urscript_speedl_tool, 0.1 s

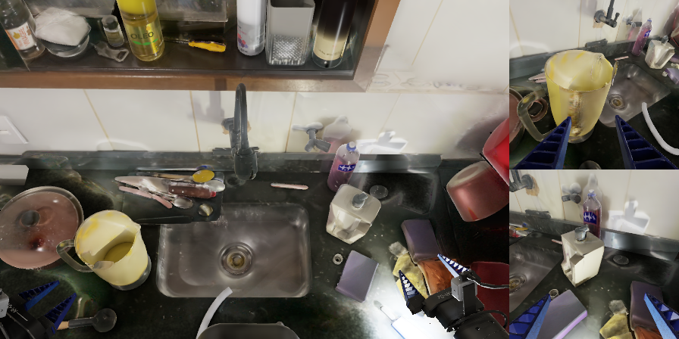R 402 969 303, -36 28 89, 92 0 38, 103. L -369 909 226, 56 32 77, 83 -17 -53, 51. Camera 1160, 2 87 49, 100 -2 0

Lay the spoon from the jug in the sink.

speedl(in_tool([0.000, 0.000, 0.000, 0.00, 0.00, 0.00]), a=5) # right
rq_move(0) # right
speedl(in_tool([0.016, 0.061, 0.081, -0.45, 0.36, 0.12]), a=5) # left
rq_move(133) # left
